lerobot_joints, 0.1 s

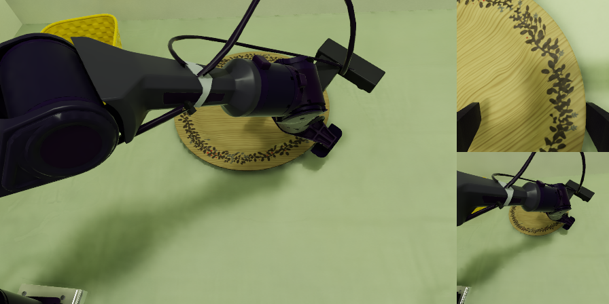R joints -57 132 -92 34 41 -41, 341 -375 29, 46 -5 -88, -57 -78 -25, 102. Camera -31 -333 511, 54 12 -83, 5 -99 -11
{"j1.pos": -56.5, "j2.pos": 132.1, "j3.pos": -92.1, "j4.pos": 33.8, "j5.pos": 41.3, "j6.pos": -40.6, "grip.pos": 100}

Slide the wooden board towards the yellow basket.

{"j1.pos": -50.6, "j2.pos": 129.7, "j3.pos": -87.9, "j4.pos": 36.5, "j5.pos": 38.8, "j6.pos": -38.6, "grip.pos": 98}
